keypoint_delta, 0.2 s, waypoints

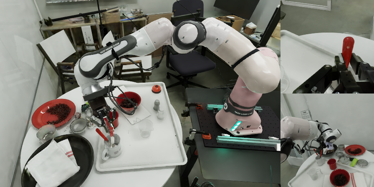R -134 591 415, 46 54 -70, -83 0 -55, 15. Camera 778, 0 67 75, 100 0 0

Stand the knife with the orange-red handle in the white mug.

R501501503487500492512500509
